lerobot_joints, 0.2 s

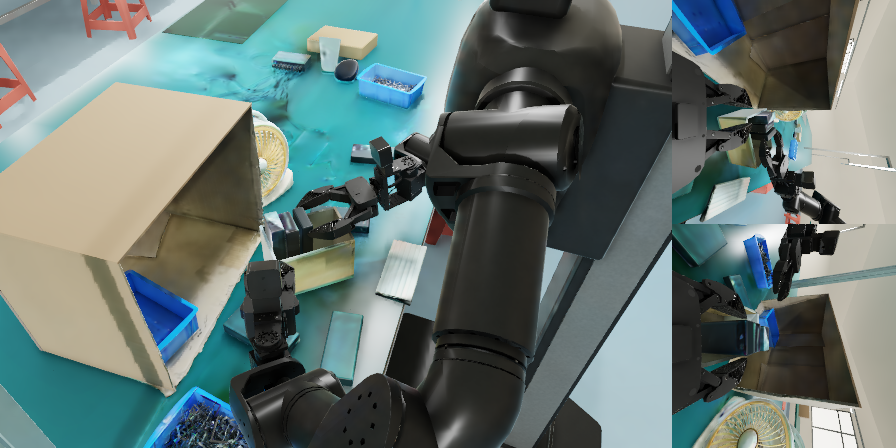R joints -18 -48 78 -103 -29 -23 -21, 364 6 136, 71 69 -16, 70 -72 0, 76. L joints 13 72 -34 -104 44 -28 -24, 351 171 173, 47 -85 -24, -88 -48 0, 30. Camera 7 705 872, 27 -67 -69, -93 -38 0
{"right_j1.pos": -18.3, "right_j2.pos": -48.3, "right_j3.pos": 78.1, "right_j4.pos": -103.2, "right_j5.pos": -29.2, "right_j6.pos": -22.7, "right_j7.pos": -21.0, "right_grip.pos": 83, "left_j1.pos": 13.1, "left_j2.pos": 71.8, "left_j3.pos": -33.7, "left_j4.pos": -104.5, "left_j5.pos": 43.5, "left_j6.pos": -27.6, "left_j7.pos": -23.8, "left_grip.pos": 32}

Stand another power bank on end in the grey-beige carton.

{"right_j1.pos": -18.4, "right_j2.pos": -49.1, "right_j3.pos": 78.1, "right_j4.pos": -104.9, "right_j5.pos": -29.3, "right_j6.pos": -21.8, "right_j7.pos": -21.3, "right_grip.pos": 83, "left_j1.pos": 13.1, "left_j2.pos": 71.8, "left_j3.pos": -33.7, "left_j4.pos": -104.5, "left_j5.pos": 43.5, "left_j6.pos": -27.6, "left_j7.pos": -23.8, "left_grip.pos": 32}
